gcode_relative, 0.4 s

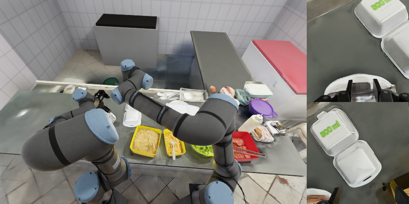R 517 173 214, 0 0 -100, -49 -87 0, 82. L 507 367 111, 35 -22 -91, -50 -87 2, 34. Camera -89 11 963, 64 2 -77, 6 -100 3

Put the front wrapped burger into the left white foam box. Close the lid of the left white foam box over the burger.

T1 G91 G1 X0.1 Y0.0 Z0.6 A0.0 B0.0 C0.0 S81.8
T2 G91 G1 X4.6 Y-2.7 Z-25.7 A5.1 B8.8 C0.5 S34.3
